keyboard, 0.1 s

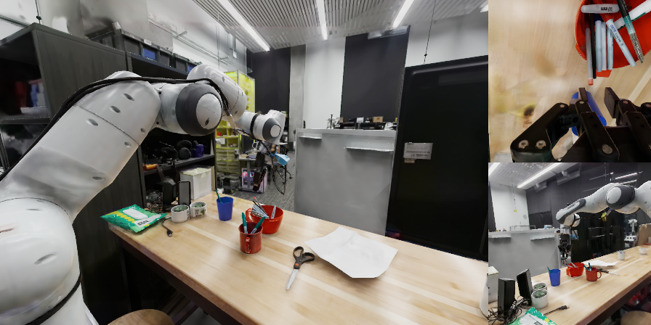R 53 284 844, -25 97 -1, -32 -9 -94, 29. Camera 447, 0 19 98, 100 1 0

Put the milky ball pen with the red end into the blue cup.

> f2 x1
